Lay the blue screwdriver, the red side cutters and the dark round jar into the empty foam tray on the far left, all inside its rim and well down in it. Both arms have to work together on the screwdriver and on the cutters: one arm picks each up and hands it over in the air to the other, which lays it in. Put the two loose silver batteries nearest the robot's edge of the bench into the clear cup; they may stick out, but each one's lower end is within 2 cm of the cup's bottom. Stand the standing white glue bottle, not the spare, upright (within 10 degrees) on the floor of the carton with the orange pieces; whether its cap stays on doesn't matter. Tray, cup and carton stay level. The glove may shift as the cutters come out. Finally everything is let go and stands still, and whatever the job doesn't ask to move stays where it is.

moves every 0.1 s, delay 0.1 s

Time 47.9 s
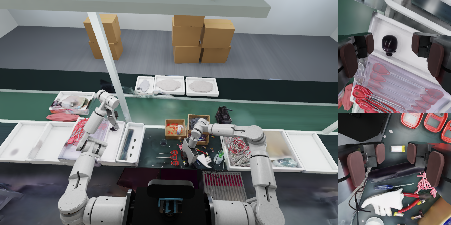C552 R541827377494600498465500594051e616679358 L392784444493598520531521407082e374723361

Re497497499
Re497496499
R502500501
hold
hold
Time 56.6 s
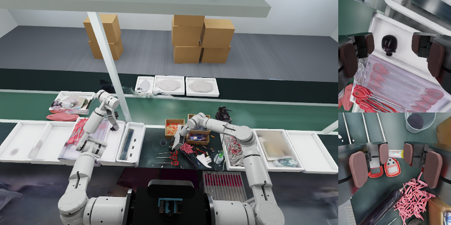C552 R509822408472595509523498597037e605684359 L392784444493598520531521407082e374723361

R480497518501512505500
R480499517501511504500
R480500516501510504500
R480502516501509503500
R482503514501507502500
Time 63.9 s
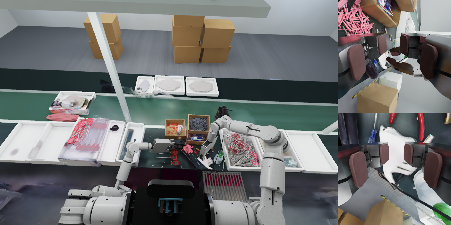C552 R581828389504600492580502561037e626672353 L536810405591537520537407508037e420791306

R478502519494525495500
R479502518494523496500 Le478501506
R481502515495520496500 Le472502508
R487502510497514497500 L499502499
R492502507498509498500
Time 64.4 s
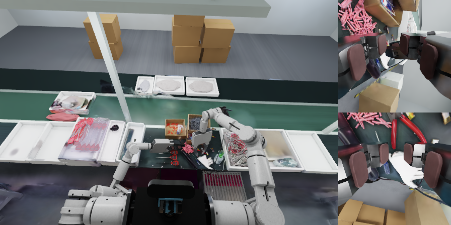C552 R572828397505598480596501526037e610683359 L536810405591538520537407507037e412792307

R496501503499504499500 Le481500506
Le481500506
L499502499
hold
hold
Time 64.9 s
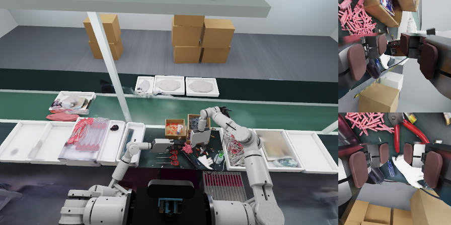C552 R570828399505598479598500521037e606686360 L536810405591538520537407507037e410792308

hold
hold
hold
hold
hold
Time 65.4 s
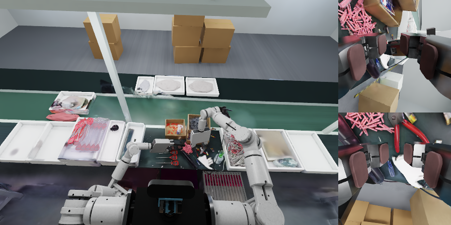C552 R570828399505598479598500521037e606687360 L536810405591538520537407507037e409792309

hold
R500503499
R500506499500499500500
R501510499500498500500
R501514499500497500500
R500514499
R500513499
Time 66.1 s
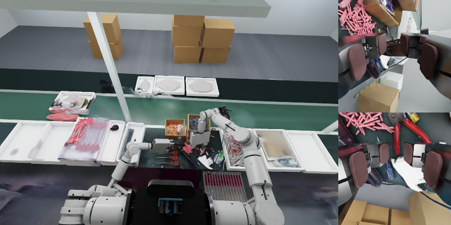C552 R570834398505598479597500523037e606689360 L536810405591537520537407507037e409792309

R500509499
R500505499
R500503500
R500502500
R500502500
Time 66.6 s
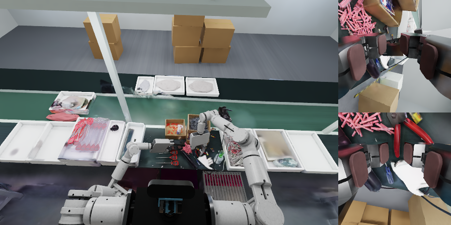C552 R570837398505598478597500523037e605691361 L536810405591537520537407507037e409792309

R500502500
R500502500
R500502500
R500502500
R500502500
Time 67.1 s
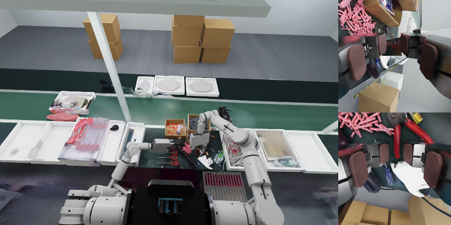C552 R570838398505598478597500523037e605692361 L536810405591537520537407507037e409792309

hold
hold
hold
hold
R500501500
R500502500
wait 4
R499502500
R499503500
R500503500
R500503500
R500503501
R500503501
R499503501
R499503501
R499503500
R500503500
R500503500
R500503501
R499502501
R499502501
R500502501
R500504501
R499504501
R499504501500499501490
R499505501500499501490
R500500500
R500500500
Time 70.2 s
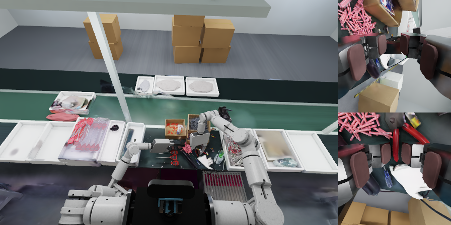C552 R571837399505598480597500523029e605693361 L536810405591537520537407507037e409792309

R499502494
R500496498
hold
hold
R499503499
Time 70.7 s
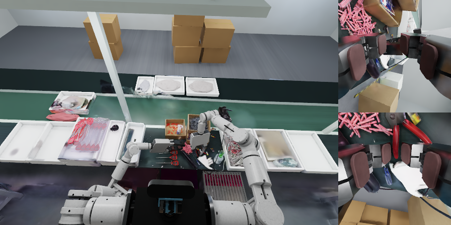C552 R571837398505598478597500524028e606692361 L536810405591537520537407507037e409792309

R498506498
R499505498500500500488
R500502499500501500488
hold
R500501500
